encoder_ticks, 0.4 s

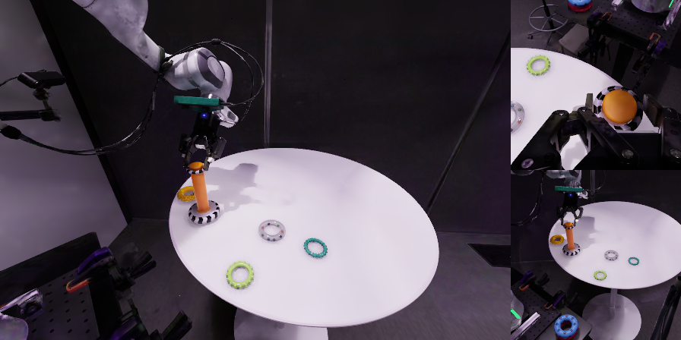R joints 13 31 2 -93 -11 81 -12, 478 71 188, -61 -36 -71, -51 86 0, 60. Camera 254 -418 454, 60 63 -48, 72 -69 -1
2198,2403,2069,994,1919,2964,1915,60

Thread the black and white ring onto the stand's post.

2198,2465,2066,986,1919,3031,1929,20
